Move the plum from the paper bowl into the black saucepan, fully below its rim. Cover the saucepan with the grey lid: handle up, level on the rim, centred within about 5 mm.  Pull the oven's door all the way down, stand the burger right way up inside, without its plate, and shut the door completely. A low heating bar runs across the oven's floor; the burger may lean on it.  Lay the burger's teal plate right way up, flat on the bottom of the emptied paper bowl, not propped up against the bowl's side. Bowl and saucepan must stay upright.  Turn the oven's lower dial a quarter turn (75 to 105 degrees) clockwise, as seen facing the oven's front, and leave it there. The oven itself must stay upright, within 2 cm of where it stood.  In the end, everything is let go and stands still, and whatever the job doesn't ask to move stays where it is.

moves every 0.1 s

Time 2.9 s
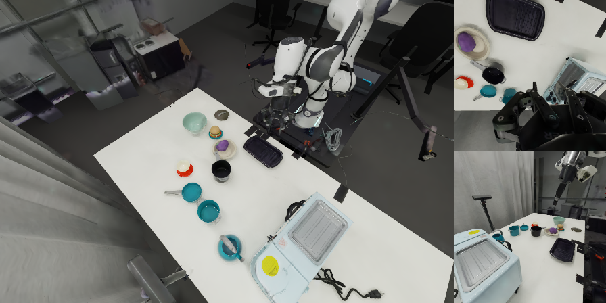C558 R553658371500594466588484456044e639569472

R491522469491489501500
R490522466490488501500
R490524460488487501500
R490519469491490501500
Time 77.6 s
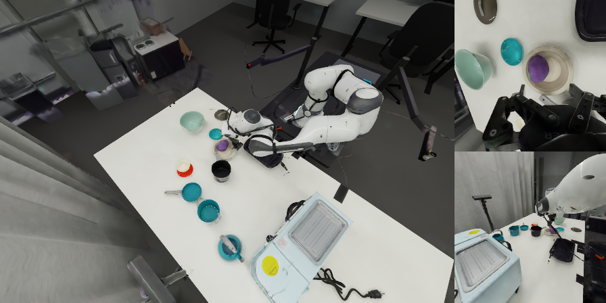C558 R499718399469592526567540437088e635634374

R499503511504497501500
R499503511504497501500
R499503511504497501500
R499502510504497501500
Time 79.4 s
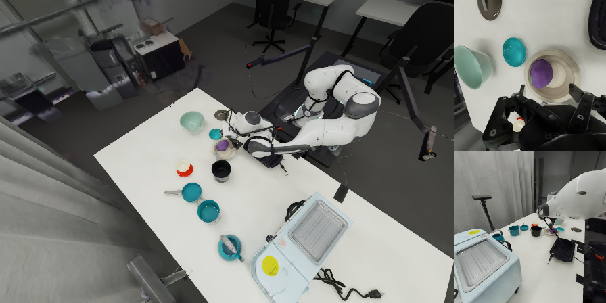C558 R498725403466590526571543443088e634638374

R487538514500494499500
R485536511500494500500
R486527506501496500500
R486523503
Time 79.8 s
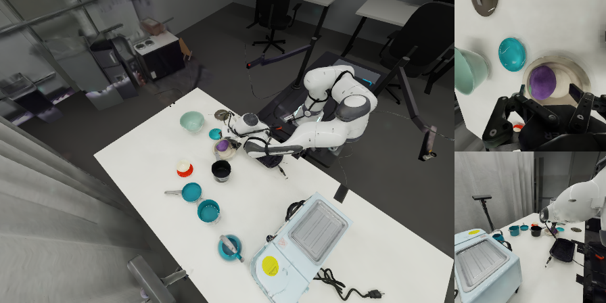C558 R496734407466591524573542446088e629640373

R486521501
R486521501e481507501
R487520502e480506502
R487518502
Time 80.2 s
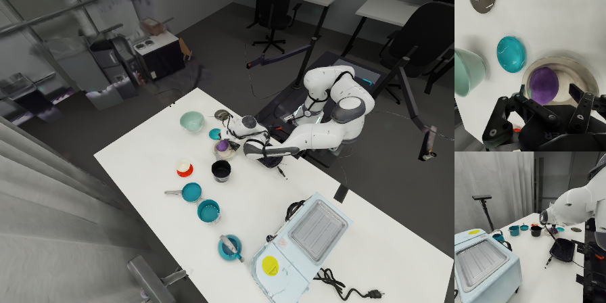C558 R494738408465590525573543447088e626642373

R488516501
R489515500
R489515500
R490515500
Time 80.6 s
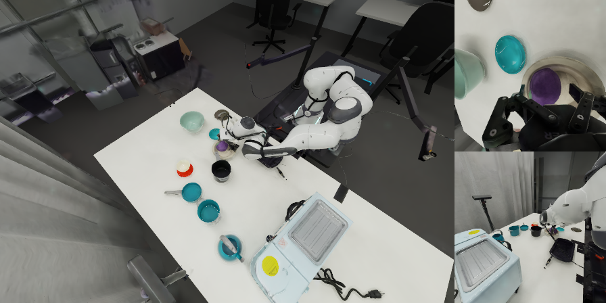C558 R493740409465590525573543447088e624643374

R491513500e486503502
R491511499e487502502
R492508499
R493507498
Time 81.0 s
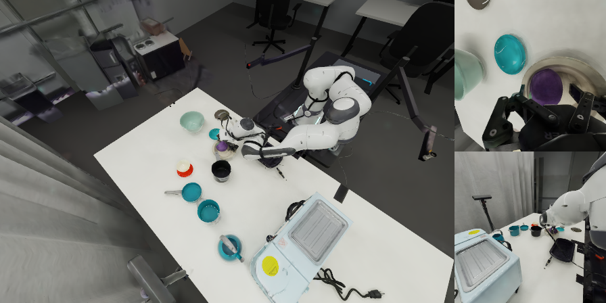C558 R492742409465590525573543447088e623643374

R494506498
R495506498
R495505499
R497503500
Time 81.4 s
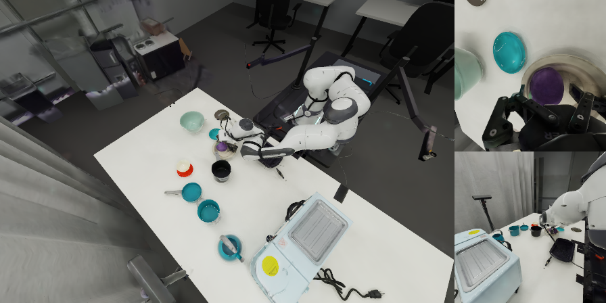C558 R491743409465590524573543447088e621643374

R498502500
hold
hold
R502499500
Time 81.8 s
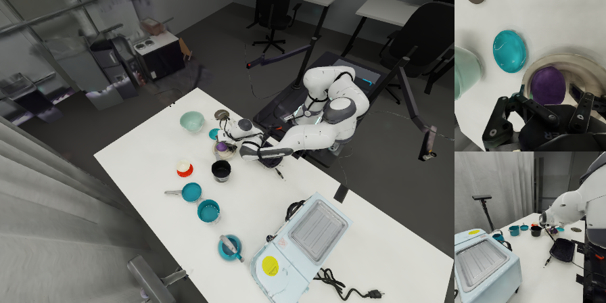C558 R490744409465590524574543448088e620644374

R502499500
R502499500
R502499500
R502499500
R502499500
R502499500
R502499500
R502499500
R502499500
R502499500
R502499501
R502499501
hold
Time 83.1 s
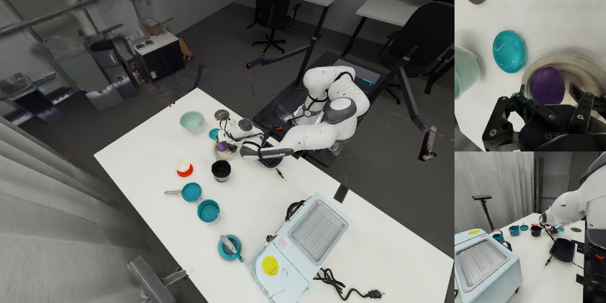C558 R491744409465590525574543448088e621644374

hold
hold
hold
hold
R499499500499500500460
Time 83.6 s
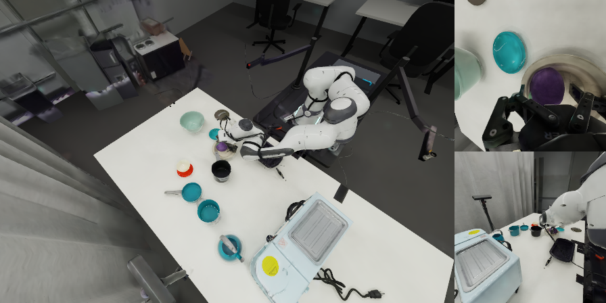C558 R491743409465590525574543448086e621643374

R499499500499500500460
R499500500500500500460
R499500500500500500460
R499500500500500500460
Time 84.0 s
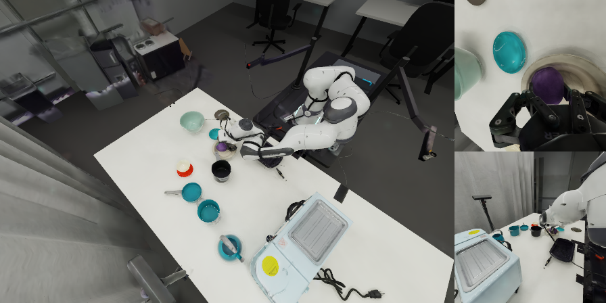C558 R491743409465590525573543447058e621643374

R499501500500500500460
R499501500500500500460
R499501500500500500460
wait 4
R499488500
R499475500
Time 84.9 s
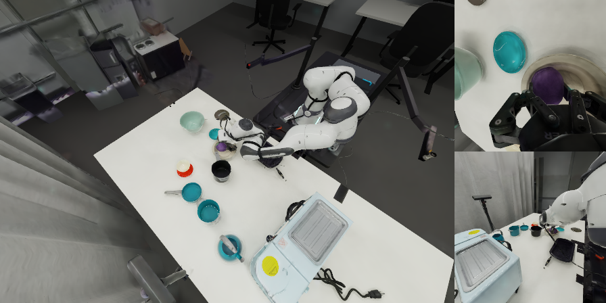C558 R491743409465590525573543447058e621643374

R500463499
R504456496
R508448485497500495490
R510442475495500492490
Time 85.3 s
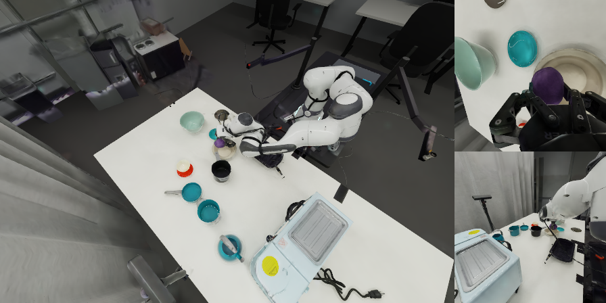C558 R488732409463589525573545448058e622639374

R511444458492500489490
R510449446490500487490
R508467440489500487490
R505482439490500487490
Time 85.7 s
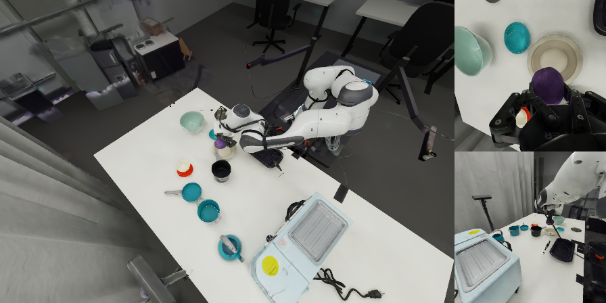C558 R490716395473595517577532445058e623628376

R503493442491500487490
R501499459494500490490
R499501460495500490490
R500503457494500489490
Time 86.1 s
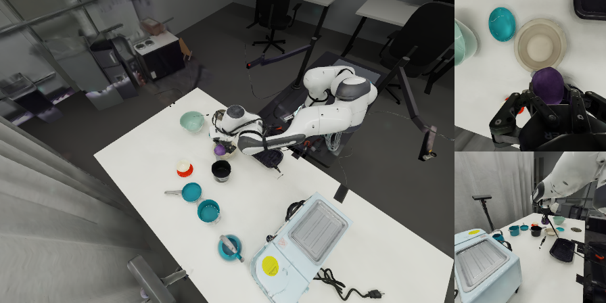C558 R491714384481597512580523444058e620625378

R501503451493500488490
R501502458494500490490
R501499462495500491490
R502498466496500491490
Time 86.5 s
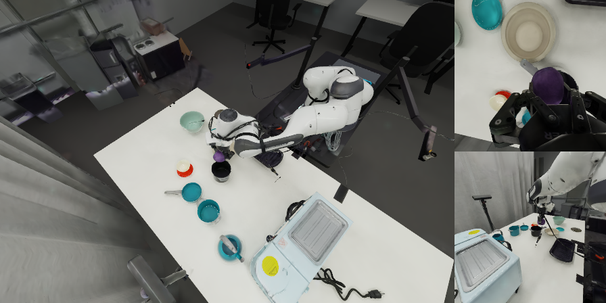C558 R490714372489599506581513442058e615624379

R504499468496500491490
R504499471497500492490
R504500475497500493490
R505501478498500493490
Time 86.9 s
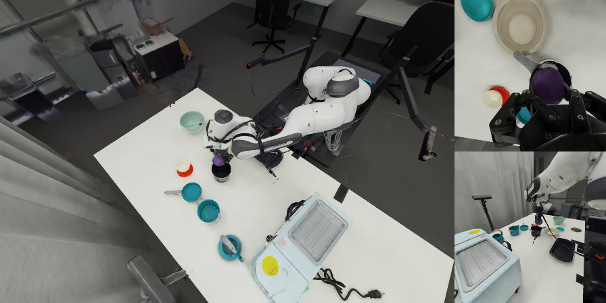C558 R490713366492600503581508442058e611624380

R506502481498500494490
R507502482498499494490
R507502482499499494490
R507502482499499494490
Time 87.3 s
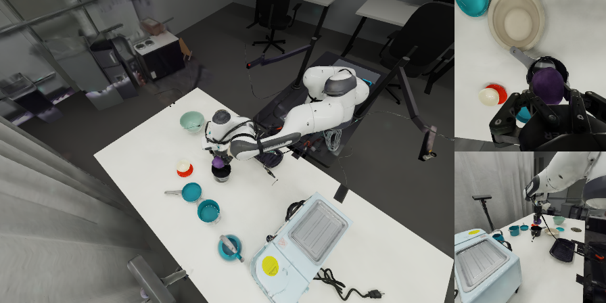C558 R489712363495600500581504442058e609624381

R507502485499500494490
R507503489500500495490
R507504492500500495490
R508504493500500496490
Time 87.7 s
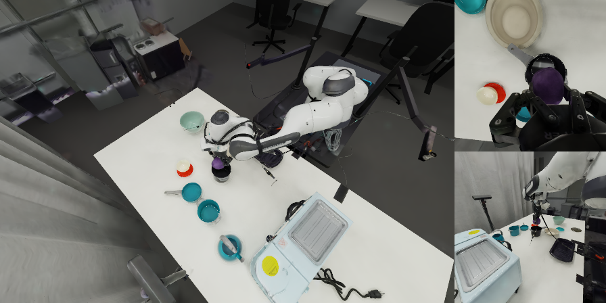C558 R489712361496600500581503442058e608624381

R508504493500500496490
R509504492500499496490
R507503493500499496490
R504502495
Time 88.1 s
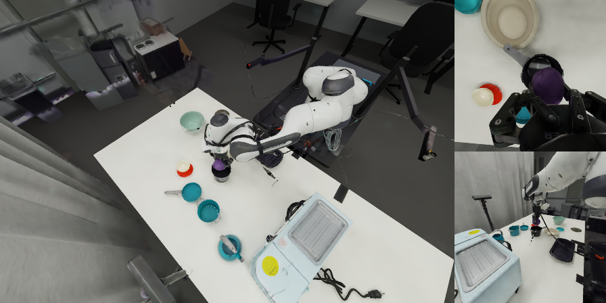C558 R491713359499600500582501442058e608623381

R501501498
hold
hold
hold
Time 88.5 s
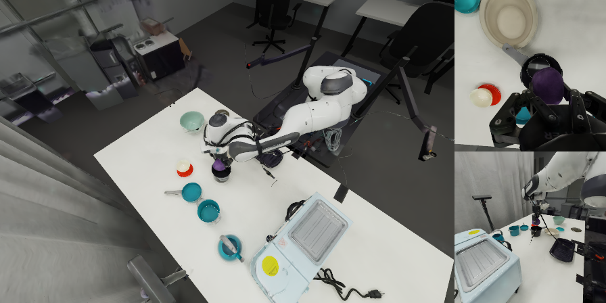C558 R491713359500600500582500442058e607623382

hold
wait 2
R500515502
R500530503
R499541505
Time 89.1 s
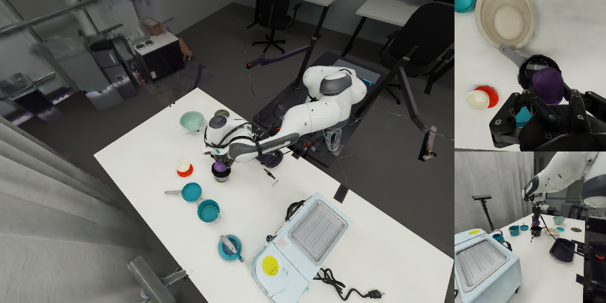C558 R493716359502600499582498443058e606624382

R495537506
R492536507501500504490
R491532506501500504490
R491529504500500504490
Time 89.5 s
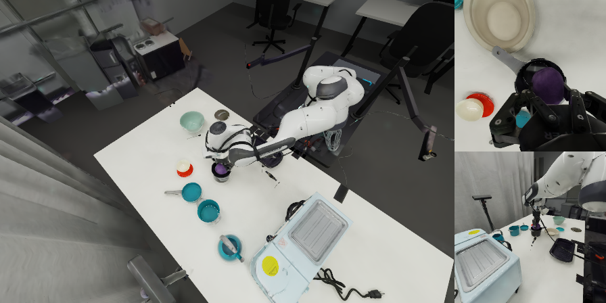C558 R493725359503600500581497442058e605627381

R491527504500500504490
R490523504500500504490
R489520504500499504490
R489518504500499504490
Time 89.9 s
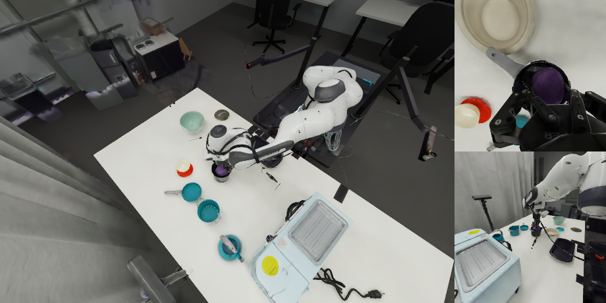C558 R494730360504600500581497441057e604629381

R489518504500499505490
R488518504500499505490
R489518504500498504490
R489515504501498504490
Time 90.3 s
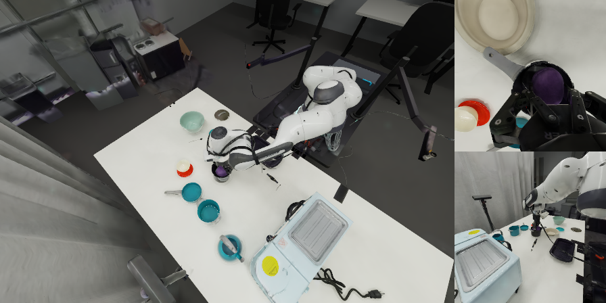C558 R494733359503600499581497441057e604630381

R489512504501498504490
R488509504500498504490
R488508504500498504490
R488508504500499504490
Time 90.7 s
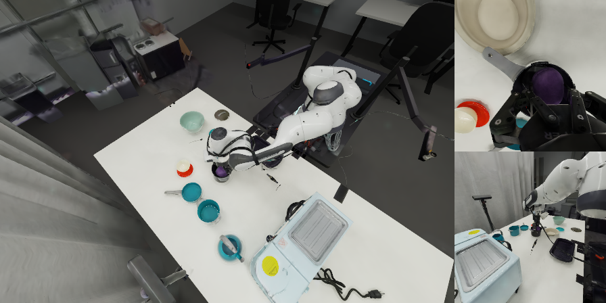C558 R493734359503600500581497441057e604631380

R489508504500499504490
R491508504501498504490
R493506504501498503490
R496502502
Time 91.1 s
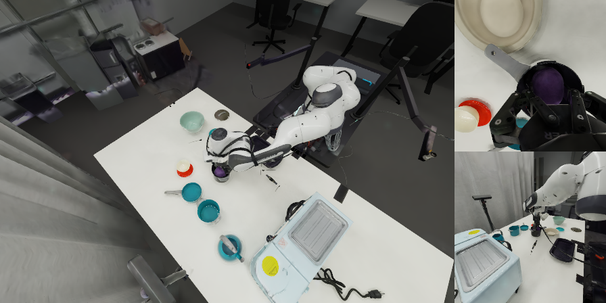C558 R491736360500600499581499442057e604633380

R498499501
R499496500
R500496500
R502497500
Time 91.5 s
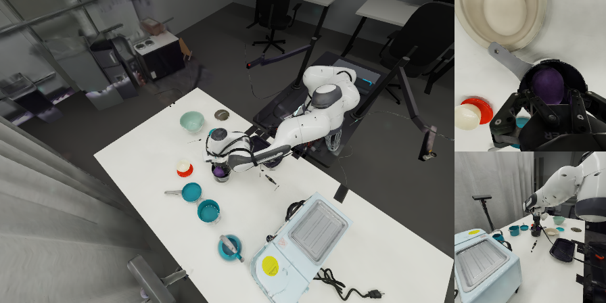C558 R490736360499600500582501443057e604634380

R503499500
R504500500
R504500500
R503500501
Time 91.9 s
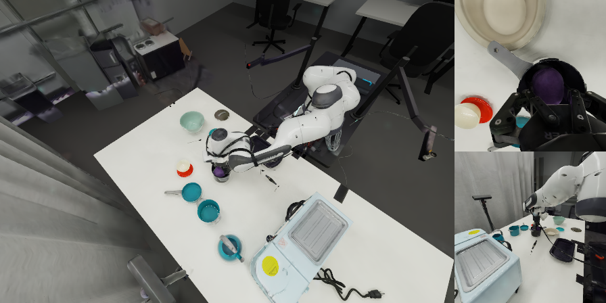C558 R490736360499600500582501443057e604634380

R503500502
R503500502
R503500502
R503500501
R502499501
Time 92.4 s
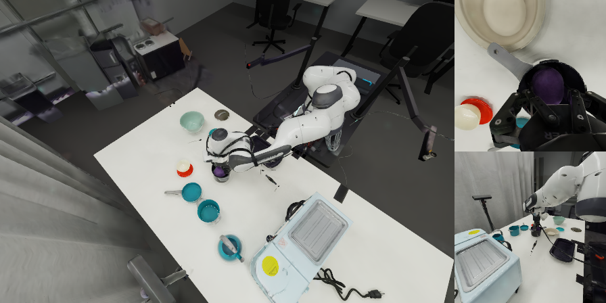C558 R490736360499600500582501443057e604634380

R502499500
hold
hold
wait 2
R500499499500501499517
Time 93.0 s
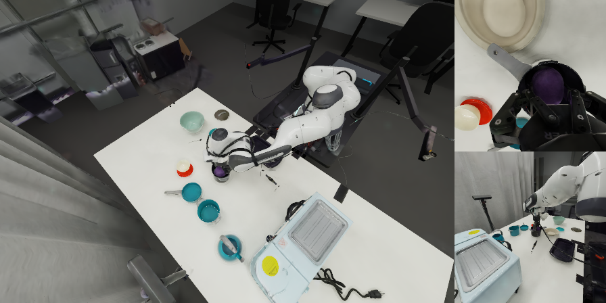C558 R491736361499600500582501443057e604634380

R500499499500501499517
R500499499500501500517
R499499499500501500511
hold
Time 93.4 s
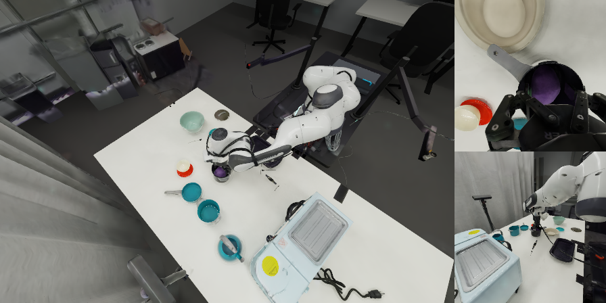C558 R491736361500600500582500443075e604634380

hold
hold
hold
hold
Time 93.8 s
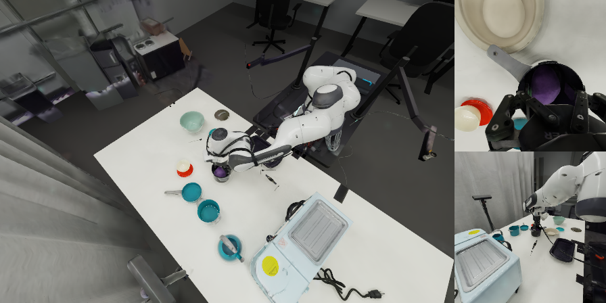C558 R491736361500600500581500442075e604634380

hold
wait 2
R500478499
R500456500
R501450514500497501500
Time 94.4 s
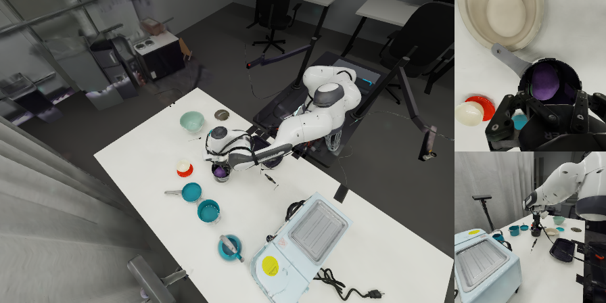C558 R490730360499600500581501442075e605632380

R503454527501495502500
R506469532501494502500
R510490542502492502500
R510504547502490503500
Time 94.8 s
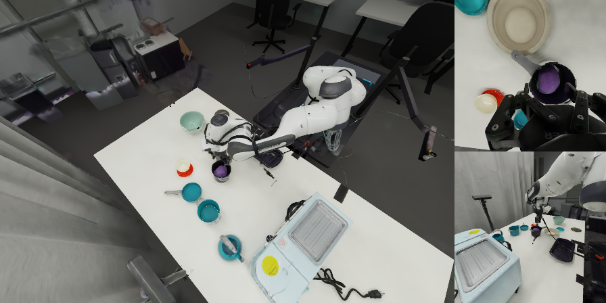C558 R489720368497600501583503445075e607626381

R509511552503489504500
R507513554503489506500
R505511552502489507500
R505510551501488507500
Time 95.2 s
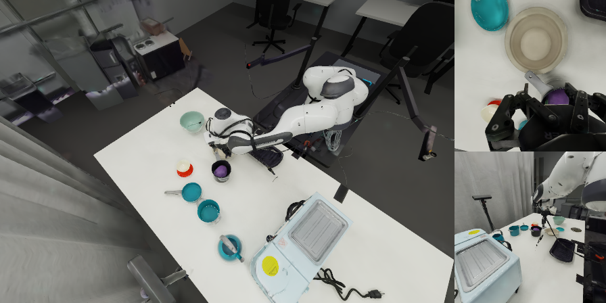C558 R490724383493600504588508453075e609625380

R505509550501488507500
R505508550501488507500
R504508549500488507500
R504508549500488507500
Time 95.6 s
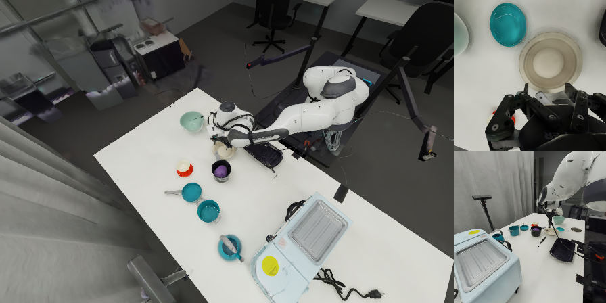C558 R489727398488599505591513462075e610625380

R504509549500489507500e502494501
R504509549501489507500e500494502
R503510550501489507500
R501510551502488508500
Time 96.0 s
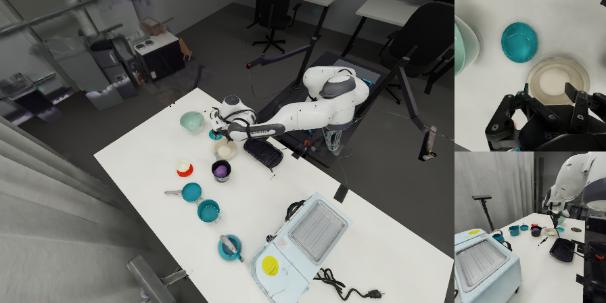C558 R490730412483598505594518470075e610625380

R500509549502489507500
R500506538501491506500
R499504532501492506500
R498502527501493506500
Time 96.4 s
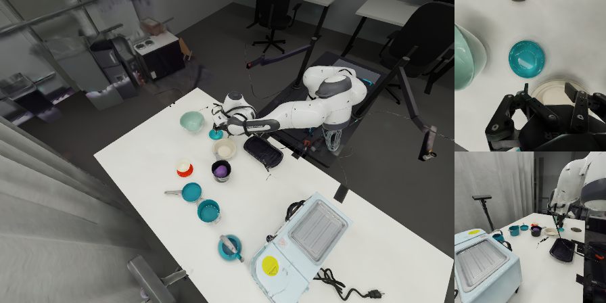C558 R490733423479598505595522477075e607625381

R499502525501493505500
R499502523501494505500
R499501521500495505500
R499500518500495504500
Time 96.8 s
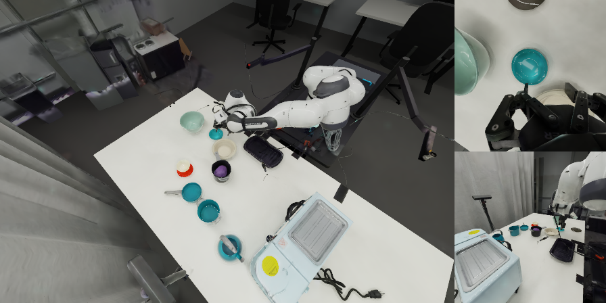C558 R490734428477597505595524481075e606626381

R499499516500496504500
R499499515501496504500
R499499515501496504500
R499499515501496504500
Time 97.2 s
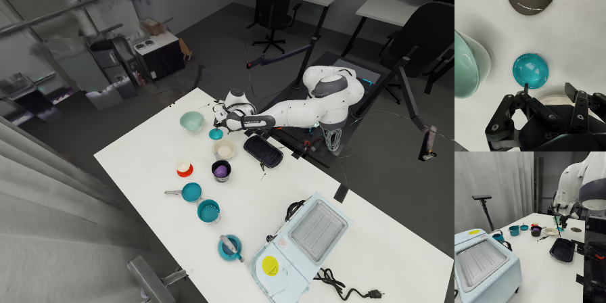C558 R490735431476597504595525483075e604626382

R499498512500497504500
R499498510500497504500
R499497508500498504500
R499497507501498503500
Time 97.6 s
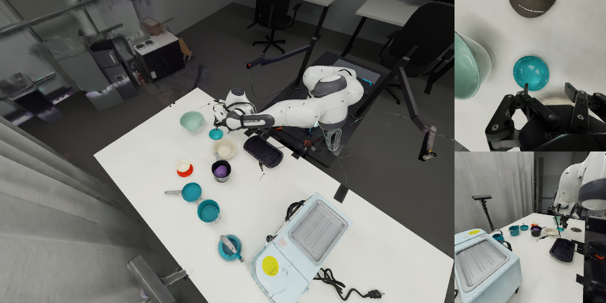C558 R490735433475597504595525484075e604626382

R499497506501498503500
R499497506501498503500
R500497505500498503500
R500498503
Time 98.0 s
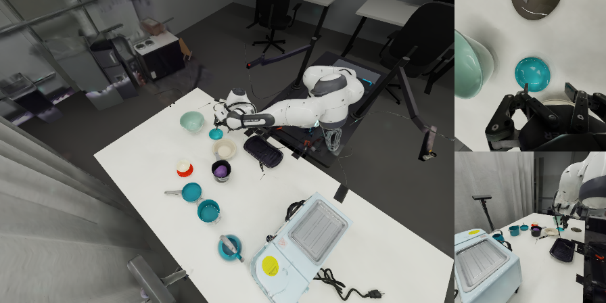C558 R490734434473596504595528486075e604625382

R500498502
hold
hold
hold
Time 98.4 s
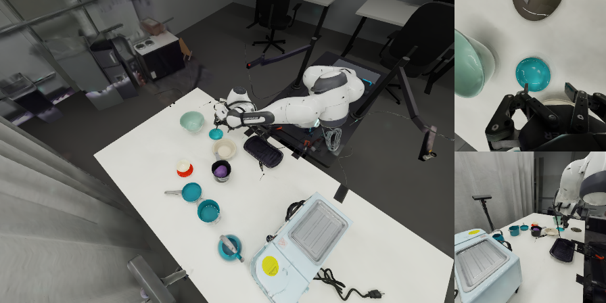C558 R490734434472596503595528486075e603623383

hold
hold
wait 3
R498510501501500500461
R497518502501500500461
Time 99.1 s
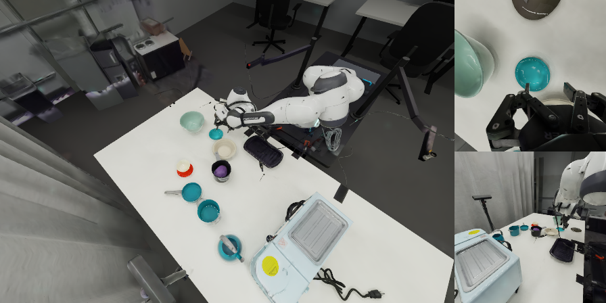C558 R490734434472596503595528486071e603623383

R497518503501500500464
R494520504501500500474
R491519505502500500483
R490519505502500500492
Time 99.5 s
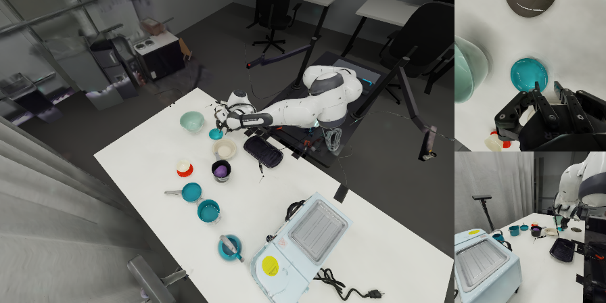C558 R491739434472596502595528485035e602624383

R490516505
R491515505
R490514504
R491512504
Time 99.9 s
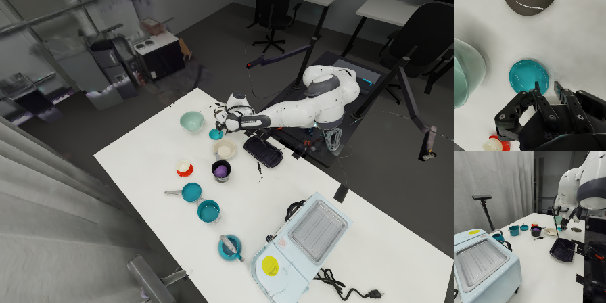C558 R490743434473596502595527485035e600627384

R491511504
R492511504
R492510504
R493510504
